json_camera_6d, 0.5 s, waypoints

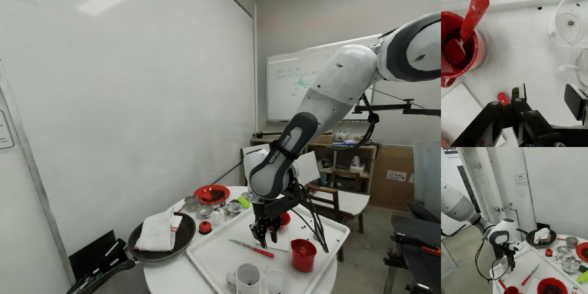R 178 350 647, 17 98 7, -84 19 -51, 44. Camera 649, -6 -97 -25
{"arm": {"position": [0.178, 0.350, 0.647], "rotation": [0.510, -0.025, -0.860, -0.842, 0.188, -0.505], "gripper": 0.044}}

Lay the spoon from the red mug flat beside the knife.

{"arm": {"position": [0.244, 0.331, 0.656], "rotation": [-0.056, -0.322, -0.945, -0.997, 0.063, 0.037], "gripper": 0.044}}
